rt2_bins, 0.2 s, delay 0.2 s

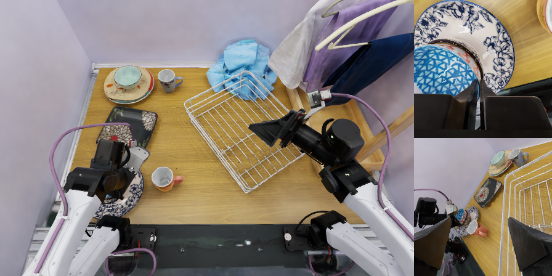R 251 -107 288, 69 73 -1, 53 -51 -68, 85. L 145 312 93, 38 2 -92, -48 -85 -22, 4. Camera -111 42 853, 49 -1 -87, -1 -100 0

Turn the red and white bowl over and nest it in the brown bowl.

0 128 128 128 128 128 128 0 128 128 128 128 128 128 255
